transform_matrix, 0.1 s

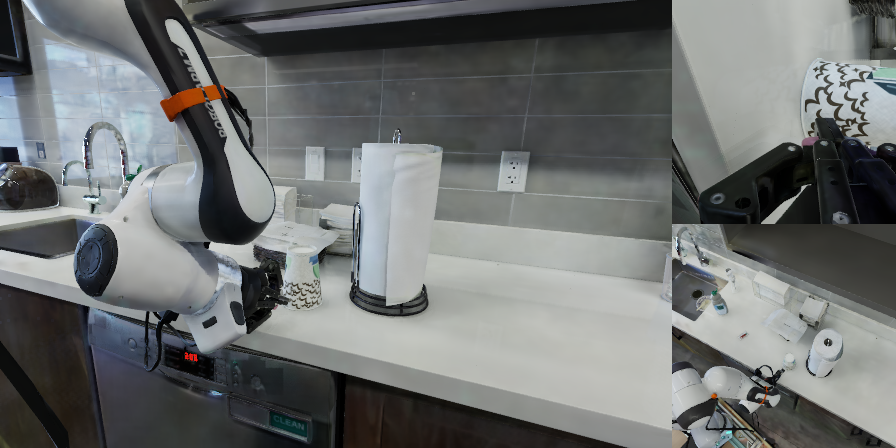R 450 -81 32, 87 6 -49, 49 -8 87, 3. Camera 12 -460 312, 84 50 -22, 52 -85 3
matrix: -0.011 0.494 0.869 0.450 0.995 -0.085 0.060 -0.081 0.103 0.865 -0.490 0.032; gripper: 0.003

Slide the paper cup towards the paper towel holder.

matrix: 0.018 0.522 0.853 0.447 0.990 -0.131 0.060 -0.078 0.143 0.843 -0.519 0.031; gripper: 0.018
